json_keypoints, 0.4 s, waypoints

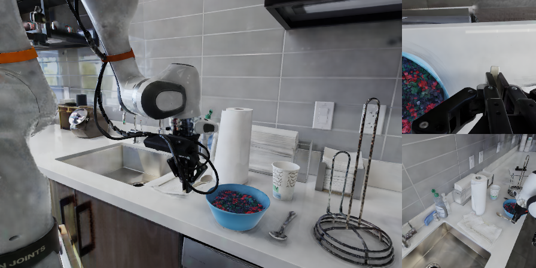R 391 71 72, 7 2 -100, -29 96 0, 8. Camera 20 -437 370, 62 76 -21, 78 -63 3
{"arm": {"points": [381.9, 68.4, 191.5, 394.9, 57.3, 71.9, 386.6, 84.4, 71.8]}}

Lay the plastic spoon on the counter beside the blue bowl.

{"arm": {"points": [384.5, 71.0, 153.8, 396.9, 65.2, 34.1, 391.3, 84.9, 34.4]}}
